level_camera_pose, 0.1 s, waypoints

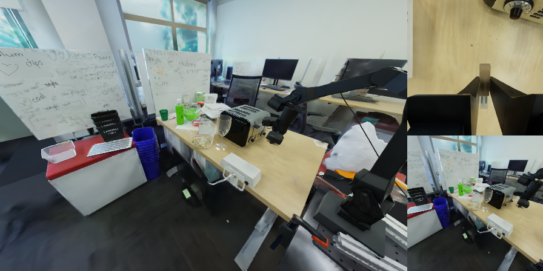R 360 347 513, -7 98 16, 63 -8 77, 9. Camera 476, 1 53 85, 100 -2 0
R590587378493598516563492577009

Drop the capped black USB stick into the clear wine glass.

R577571386484594529565488575003
